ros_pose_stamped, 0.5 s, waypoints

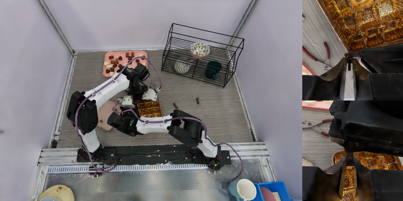R 270 110 108, 98 -8 -19, -5 -98 17, 14. L 299 102 116, 3 -20 -98, -97 24 -8, 11. Camera -133 0 939, 45 2 -89, 2 -100 -1
right_pose: {position: {x: 0.2698, y: 0.1099, z: 0.1077}, orientation: {x: 0.771, y: 0.036, z: 0.631, w: 0.081}}
right_gripper: {position: 0.0138}
left_pose: {position: {x: 0.2990, y: 0.1017, z: 0.1161}, orientation: {x: 0.610, y: -0.786, z: 0.088, w: 0.049}}
left_gripper: {position: 0.0115}

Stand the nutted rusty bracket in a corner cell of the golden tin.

right_pose: {position: {x: 0.2695, y: 0.1088, z: 0.1078}, orientation: {x: 0.771, y: 0.039, z: 0.630, w: 0.084}}
right_gripper: {position: 0.0000}
left_pose: {position: {x: 0.2995, y: 0.1029, z: 0.1164}, orientation: {x: 0.606, y: -0.789, z: 0.084, w: 0.047}}
left_gripper: {position: 0.0282}
